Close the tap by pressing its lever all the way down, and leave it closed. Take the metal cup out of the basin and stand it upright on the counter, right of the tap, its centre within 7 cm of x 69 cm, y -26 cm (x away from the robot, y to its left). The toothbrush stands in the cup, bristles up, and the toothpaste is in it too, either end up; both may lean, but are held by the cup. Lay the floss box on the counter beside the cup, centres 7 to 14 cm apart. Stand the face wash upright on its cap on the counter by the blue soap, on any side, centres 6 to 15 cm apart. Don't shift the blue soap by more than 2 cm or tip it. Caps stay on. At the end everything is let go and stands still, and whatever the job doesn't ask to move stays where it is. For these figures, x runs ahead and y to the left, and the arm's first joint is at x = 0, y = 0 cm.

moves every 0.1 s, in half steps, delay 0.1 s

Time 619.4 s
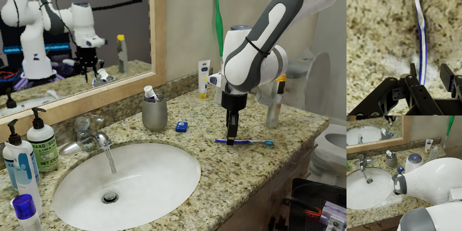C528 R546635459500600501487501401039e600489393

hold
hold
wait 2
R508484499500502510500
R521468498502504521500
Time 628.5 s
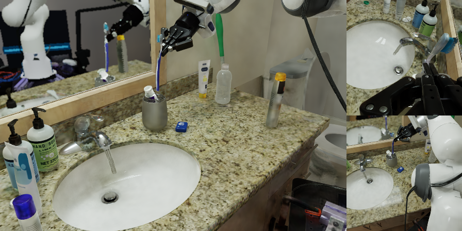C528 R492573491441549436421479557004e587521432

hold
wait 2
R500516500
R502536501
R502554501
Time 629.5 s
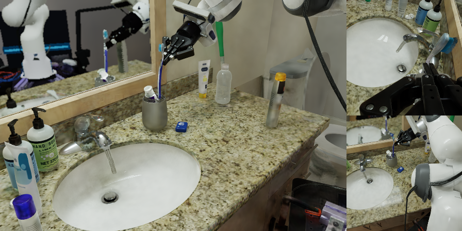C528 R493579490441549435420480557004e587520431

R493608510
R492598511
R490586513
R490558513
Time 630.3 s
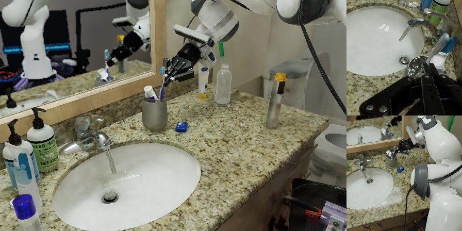C528 R493598489441548435421481557005e585525434

R490512513504500501517
R490512513504500501507
R493510512
R494508511
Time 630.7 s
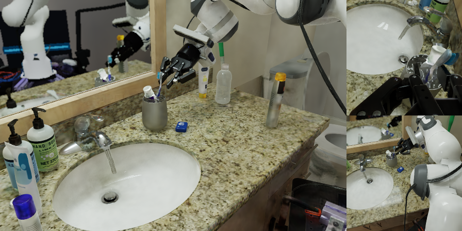C528 R493599490441549436421480557031e585526434

R497504508
R496500505
hold
R500496500
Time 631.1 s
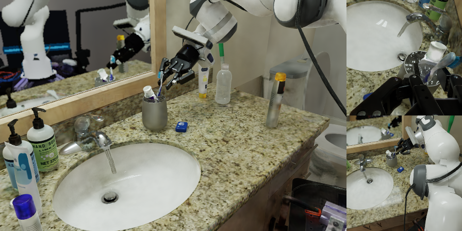C528 R492600491441550436420479557031e584527434

R500496497
R501496496
R501496496
R501496496
R502496497
R502498497
R502498497
R502498497
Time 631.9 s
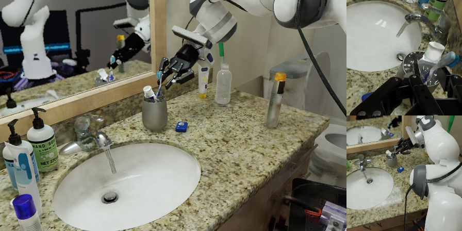C528 R492600491441550436421479557031e584527435

R502498497
R502498497
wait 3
R515488514
R528476529
R545456549500502500540
R558438566500502500540
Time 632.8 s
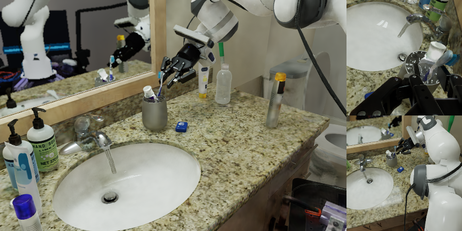C528 R494598492441549436420479557032e585527435

R560426573500502500540
R559420575500500500540
R546432565500500497535
R536444555500500497526
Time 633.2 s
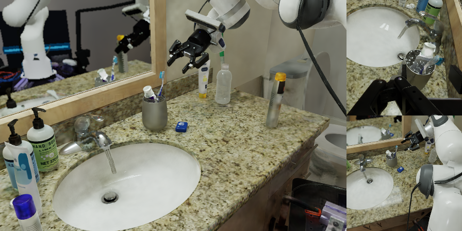C528 R503586501440548436421478558066e589529438

R518472539500500497517
R505492526501498498507
R498504516
R496508512
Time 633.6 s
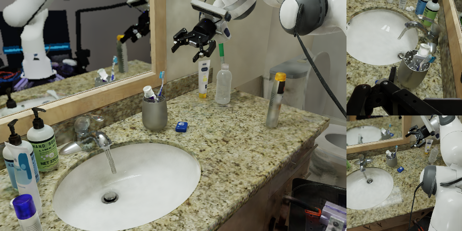C528 R507580506440549436421478557088e591533440

R497506510
R497504510
R498502509
R500500507
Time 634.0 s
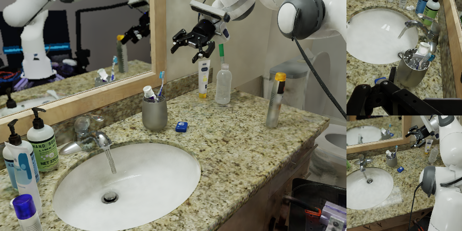C528 R507581506441549436421478557088e591535441

R504500505
R505500504
R504500501
hold
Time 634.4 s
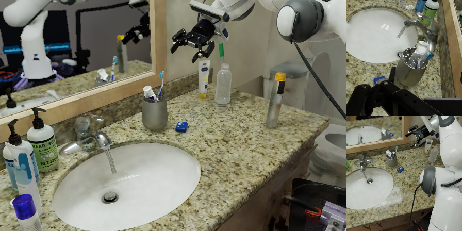C528 R507581507441549436421478557088e591537442

hold
R498500496
hold
hold
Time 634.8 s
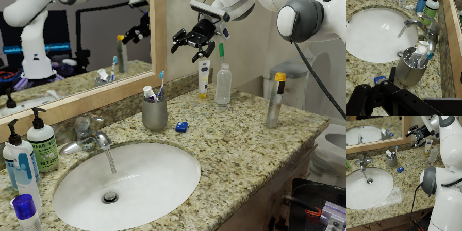C528 R507581507441549436421478557088e591537442

hold
hold
hold
hold
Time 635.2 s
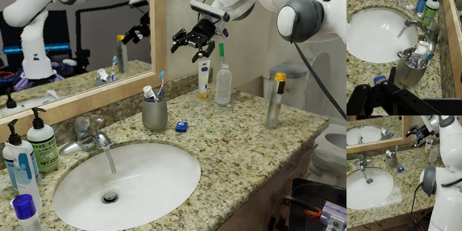C528 R507581507441549436421478557088e591537442

hold
hold
hold
hold
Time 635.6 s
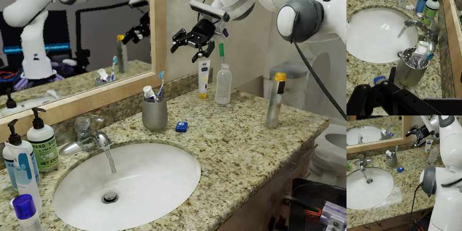C528 R507581507441549436421478557088e591537442

done
